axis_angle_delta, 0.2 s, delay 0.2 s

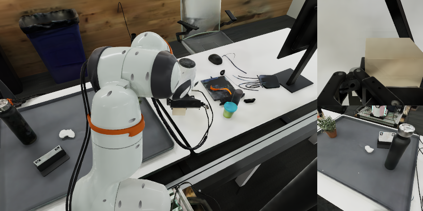R 421 -435 72, 14 -6 -99, 46 89 1, 71. Camera -203 -9 892, 61 -30 -73, -44 -90 0

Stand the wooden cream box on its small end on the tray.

position: -0.3 0.2 0.6; rotation: 0.04 0.88 -0.46 1.2; gripper: 3.1
